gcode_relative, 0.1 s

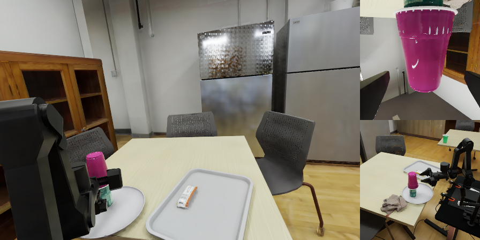R 317 223 183, 81 58 -7, -58 82 4, 85. Camera -96 -251 479, 92 32 -24, 30 -95 -10

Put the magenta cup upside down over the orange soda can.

G91 G1 X-1.3 Y-0.8 Z-0.5 A-0.4 B0.3 C0.0 S85.1
